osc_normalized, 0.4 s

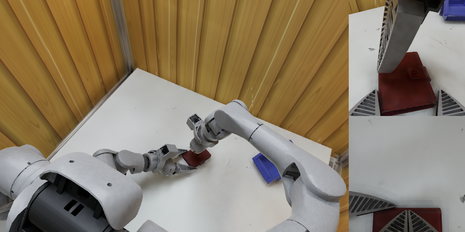R 460 18 45, 13 26 -96, 91 -42 1, 0. L 410 14 16, 63 -47 -62, -59 -80 0, 82. Camera -6 -150 974, 50 29 -81, 50 -87 0

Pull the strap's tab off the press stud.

[-0.040, -0.044, -0.064, -0.013, 0.018, -0.013, 1.00, -0.003, 0.000, 0.002, 0.000, 0.000, 0.000, -0.13]
